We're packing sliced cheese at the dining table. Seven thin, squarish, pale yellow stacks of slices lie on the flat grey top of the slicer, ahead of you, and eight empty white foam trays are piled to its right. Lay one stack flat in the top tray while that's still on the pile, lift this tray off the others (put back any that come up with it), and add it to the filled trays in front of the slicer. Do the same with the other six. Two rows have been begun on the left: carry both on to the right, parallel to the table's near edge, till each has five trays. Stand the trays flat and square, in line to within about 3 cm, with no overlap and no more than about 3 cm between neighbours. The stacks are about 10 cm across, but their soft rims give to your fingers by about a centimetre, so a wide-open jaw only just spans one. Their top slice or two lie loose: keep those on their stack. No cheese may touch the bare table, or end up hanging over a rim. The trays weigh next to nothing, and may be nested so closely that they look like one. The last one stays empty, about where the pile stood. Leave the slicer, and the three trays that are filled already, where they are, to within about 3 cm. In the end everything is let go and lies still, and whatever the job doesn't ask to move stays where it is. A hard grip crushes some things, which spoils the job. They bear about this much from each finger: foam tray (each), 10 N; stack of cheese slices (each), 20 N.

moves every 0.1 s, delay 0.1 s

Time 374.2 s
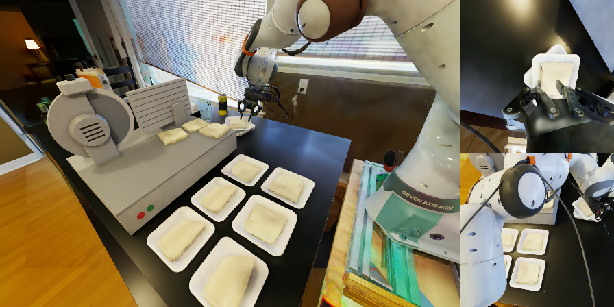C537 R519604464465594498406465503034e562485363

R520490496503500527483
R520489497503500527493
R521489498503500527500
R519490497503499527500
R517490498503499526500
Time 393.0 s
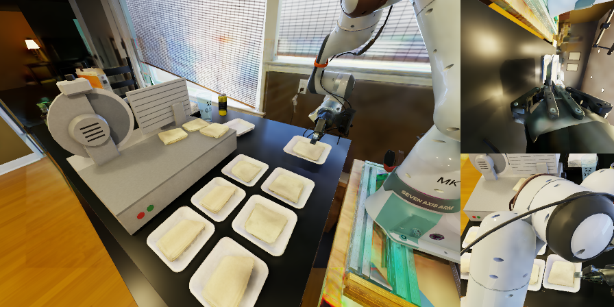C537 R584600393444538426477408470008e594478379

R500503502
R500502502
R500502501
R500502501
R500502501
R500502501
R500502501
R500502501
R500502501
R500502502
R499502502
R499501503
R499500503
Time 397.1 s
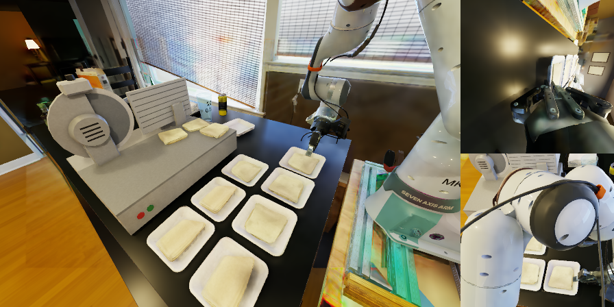C537 R582614392452559436464419453008e587475374

R501502501
R501502501
R501502501
R501502501
R501502501
R501502501
R501502501
R501502501
R501502501
R501502501
R501502502
R501502502
R500501502
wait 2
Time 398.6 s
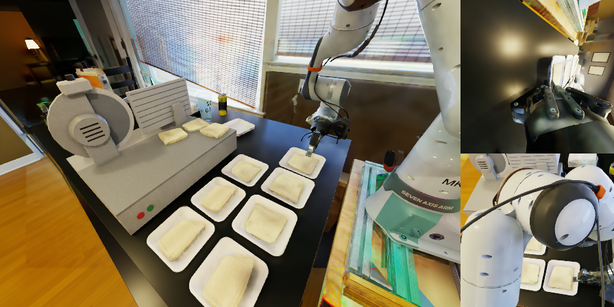C537 R582615392452559435464420453008e587476374

hold
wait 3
R500496500500501500509
R500494500500501500509
R505488506500501500506
R509483512
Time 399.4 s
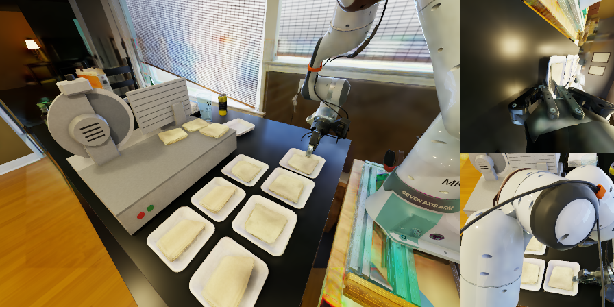C537 R583615393452560436464420453017e588475374

R512472517
R514463518500501499500
R505460524502501497500
R493460528503503495500
R485464527503503494500
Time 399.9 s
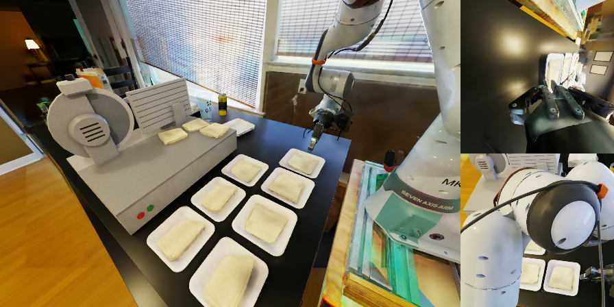C537 R586609401451562439463421451017e589474373

R478472527502503494496
R474482527502502493500
R471490530502502493500
R476495524501502494500
R474498527502503494500
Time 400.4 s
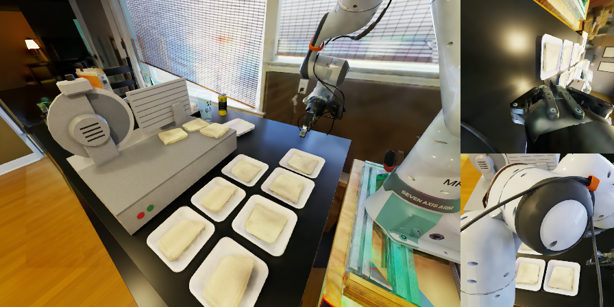C537 R578601413452567443458426448012e589470370

R474501531502504494500
R471503537503505493500
R476505530503504494500
R474506531503504493500
R473506533503504493500
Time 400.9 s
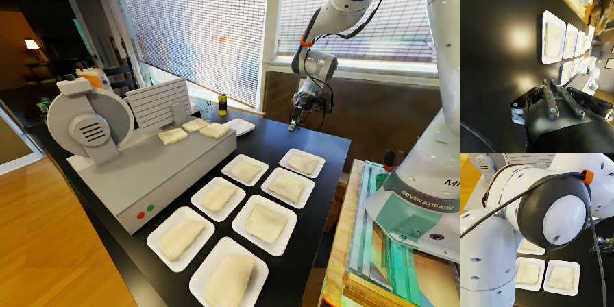C537 R569599423453571447454429446012e587472370

R469505538503504493500
R475505532503504494500
R474505533503504494500
R473505535503504493500
R469505539504505493500
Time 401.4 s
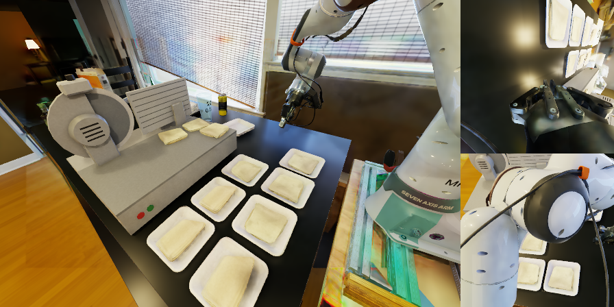C537 R560600435455575452449434445012e583476372

R474505533503504494500
R473505533503504494500
R472506536503504493500
R469505540504505493500
R474505534504504494500
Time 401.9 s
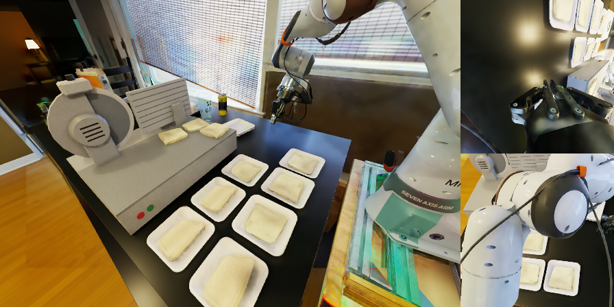C537 R551600446457579456444439444012e580481375

R472505534504504494500
R471505536504505494500
R468504541504505494500
R473505534503505495500
R471506535503505495500
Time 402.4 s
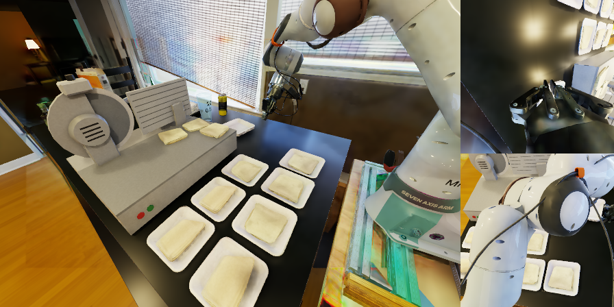C537 R541600459460584462439445442012e577489378

R470507537503505495500
R469506539504505495500
R476506532503504496500
R477508527502504496500
R479510523501503497500
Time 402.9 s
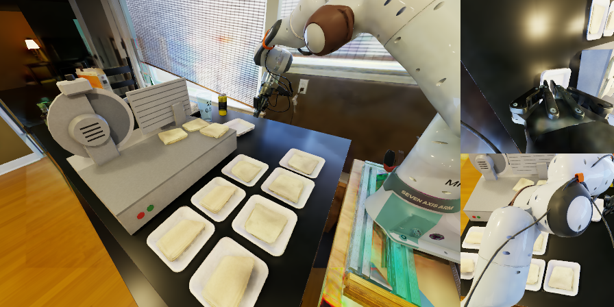C537 R533601468463587466436450442012e575497381

R480510521501503498500
R483509517500503498500
R485508514499503499500
R486506511
R487505508
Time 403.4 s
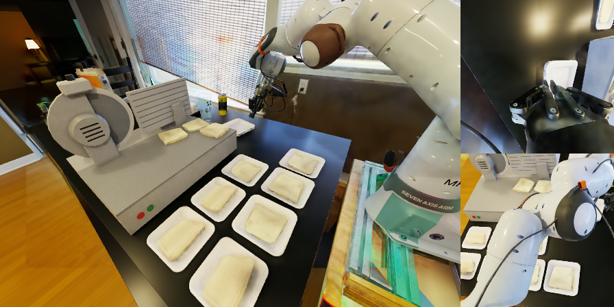C537 R528605475464588469434452442012e575505385

R488504507
R488504506
R488504506
R489503504
R491501503
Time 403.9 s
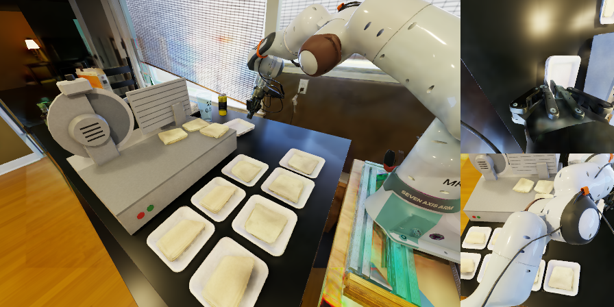C537 R525607477464588469434452442012e575510387

R493500502
R495498501
R495497500
R496497500
R495497499
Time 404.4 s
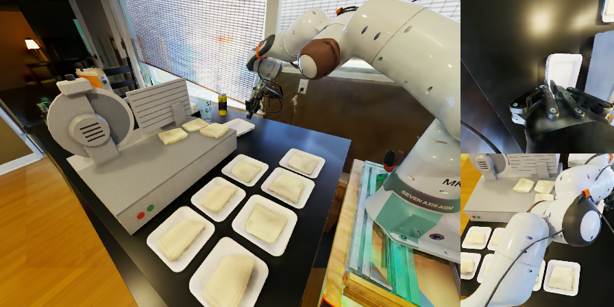C537 R524607477464588469434452442012e576512387

R496498499
R497499500
R499500500
hold
hold
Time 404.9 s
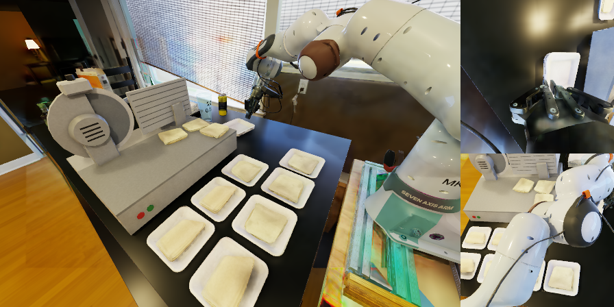C537 R523607477464588468433452444012e576512388

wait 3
R499505499
R498509498
R498512498
R497512498
R496511498
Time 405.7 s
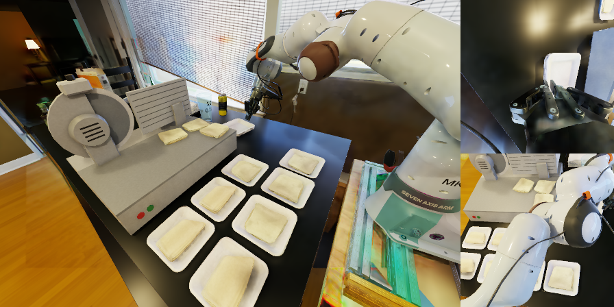C537 R523608476464587467433451444012e576513388

R496509500
R496507501
R496507501503501499500
R496507502503501499500
R496507502504501499500
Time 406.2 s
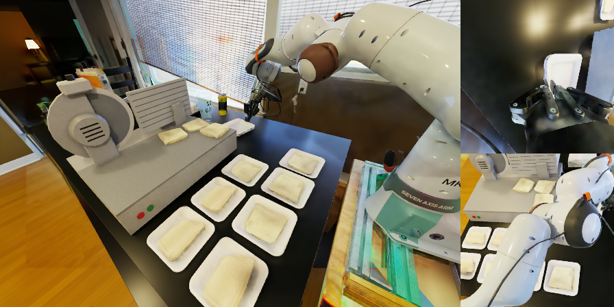C537 R522611475463587466433450445012e575514388

R497506502503501499500
R499505502503501499500
R500504502
R500504502
R500504502
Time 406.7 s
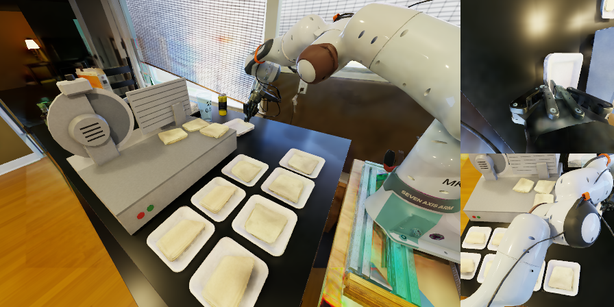C537 R521611475463587467433451444012e575515387

R500504500
R501502499
R501500498
R502498499
R502497499
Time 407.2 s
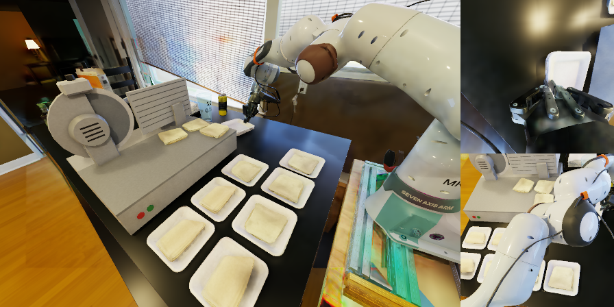C537 R521613476464588469432452444012e574514387

R502497499
R502497499
R501497499
R500498499
hold
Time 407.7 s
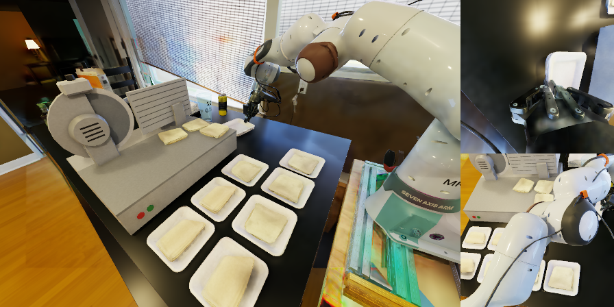C537 R521612475464588469432452445012e574513387

hold
hold
hold
hold
R501500500500500500495
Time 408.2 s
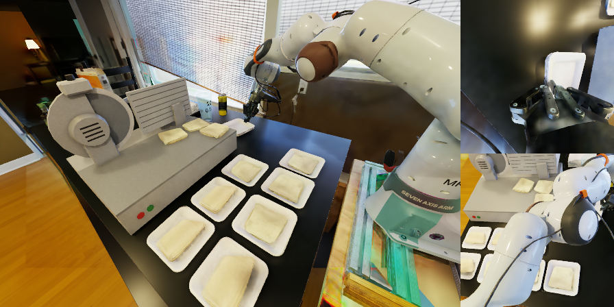C537 R521612475464588469432452444012e574513387

R501500500500500500495
hold
R500500501
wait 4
R500500501500500500509
R500500500500500500509
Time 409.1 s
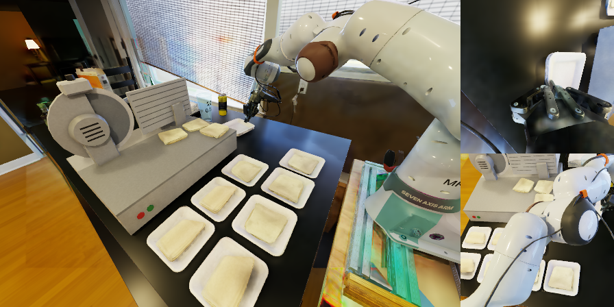C537 R521612475464588469432452444010e574513387

R500499500500500500507
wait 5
R500499500
R500498500
R500499500500500500495
R500499500500500500495
hold
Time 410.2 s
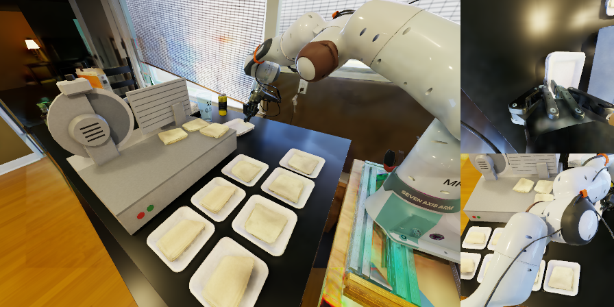C537 R521612475464588469432452444012e574513387

hold
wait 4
R501500499500500500495
R501500499500500500495
hold
R500500500
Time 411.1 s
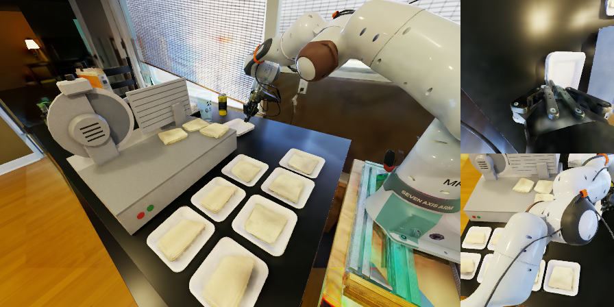C537 R521612475464588469432452444007e574513386

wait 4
R500496500
R500491500
R500487500
R500485499
R501484498
R501484496
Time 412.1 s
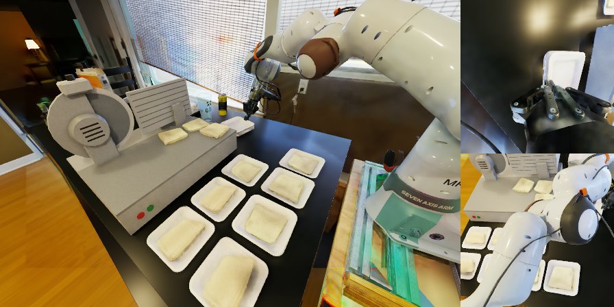C537 R521608477463588470433452444007e574511386

R502489495
R502494494
R503498494498499498500
R503500494498499498500
R502500496
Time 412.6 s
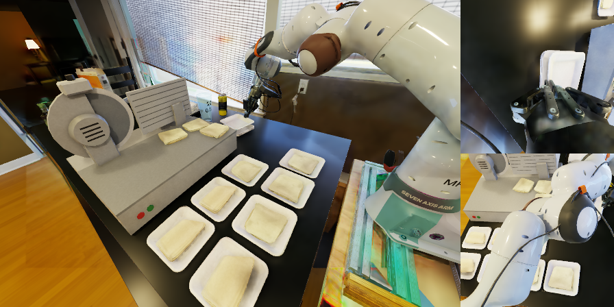C537 R521605476462588470433452444007e574509386

R502500498
hold
hold
hold
hold
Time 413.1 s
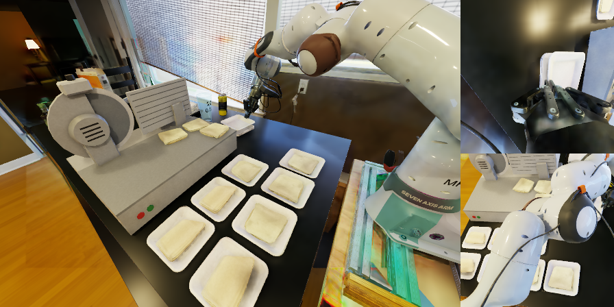C537 R521605475464588469433452443007e573508385

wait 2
R500499499500504500500
R501500496500508500500
R502500492500515500500
R502500489501521501500
R502499486501525502500
R503498483501527503500
